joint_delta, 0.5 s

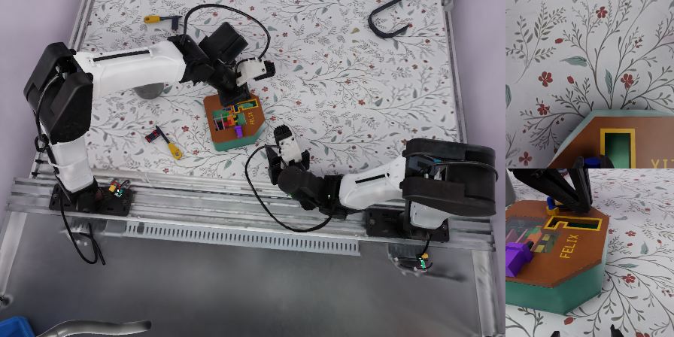R joints 83 101 29 39 46 28, 165 -53 66, 79 49 -37, 51 -86 -4, 32. L joints -47 112 82 -33 12 20, 292 29 86, 16 -46 -87, -95 -32 0, 10. Camera -154 -21 854, 31 2 -95, 8 -100 1

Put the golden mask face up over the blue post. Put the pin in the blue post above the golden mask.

R500500500500499500501 L504492491500503505490
